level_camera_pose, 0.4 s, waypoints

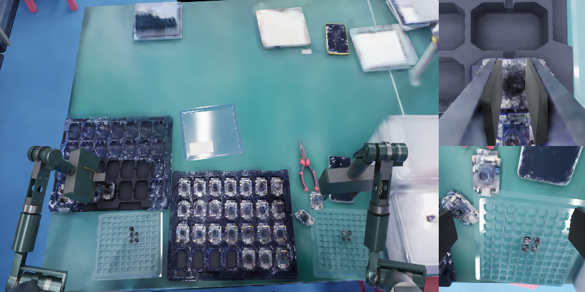R 347 1115 412, -1 100 -1, 100 1 7, 80. L -395 1184 468, 43 90 1, 2 0 -100, 15. Camera 1245, -2 89 46, 100 2 0
R587779353499600499600501507080 L401796367543590501502500400015

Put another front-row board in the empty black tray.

L401797368543590501502500400009
